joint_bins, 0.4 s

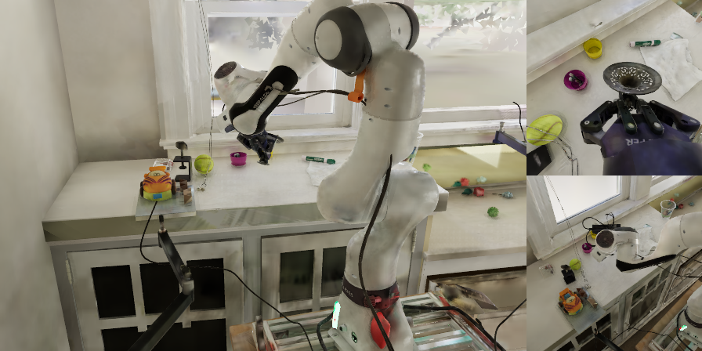R joints -6 -9 27 -134 -39 133 -89, 529 111 77, 37 -39 -84, -68 -73 4, 23. Camera -773 439 523, 91 -23 -36, -24 -97 0

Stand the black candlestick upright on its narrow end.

120 143 151 126 56 90 207 0
